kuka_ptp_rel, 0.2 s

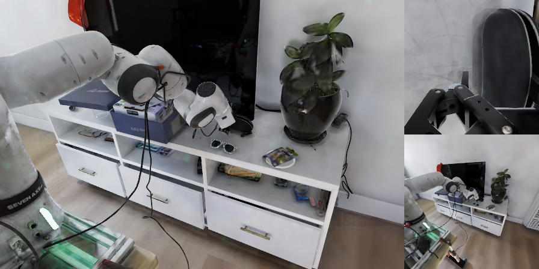R joints -20 81 13 -63 11 182 61, 829 -174 41, 63 -1 -77, 77 -4 63, 68. Camera -187 -624 700, 72 44 -54, 48 -87 -7

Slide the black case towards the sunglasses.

PTP_REL {A1 -0.25, A2 0.48, A3 0.45, A4 0.27, A5 -0.18, A6 0.47, A7 -0.09}
GRIP(67.9)
